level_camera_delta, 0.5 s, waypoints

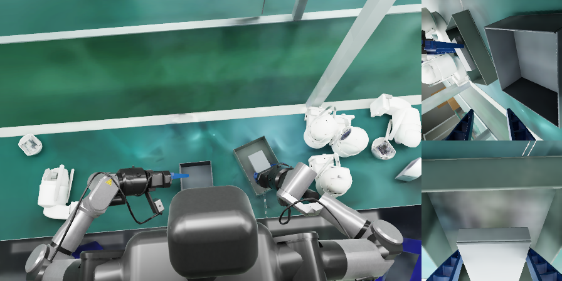R 180 1274 316, -18 91 38, -90 0 -43, 59. L -113 1198 278, 82 54 19, -57 81 18, 31. Camera 1331, -1 95 32, 100 1 0

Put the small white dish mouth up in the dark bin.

R465431490489511544485 L528475507486493482501
